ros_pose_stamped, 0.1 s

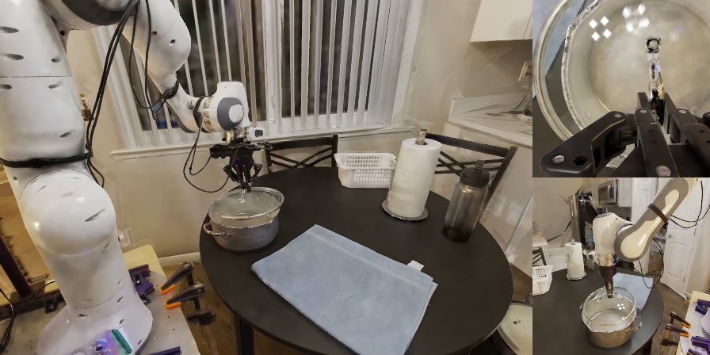R 452 205 187, 3 -9 -100, -68 73 -8, 15. Camera 75 -513 610, 49 76 -43, 83 -55 -3
pose: {position: {x: 0.4520, y: 0.2045, z: 0.1867}, orientation: {x: 0.367, y: -0.929, z: 0.045, w: 0.002}}
gripper: {position: 0.0152}

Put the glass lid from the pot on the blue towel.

pose: {position: {x: 0.4570, y: 0.1799, z: 0.2286}, orientation: {x: 0.375, y: -0.927, z: -0.001, w: -0.001}}
gripper: {position: 0.0005}
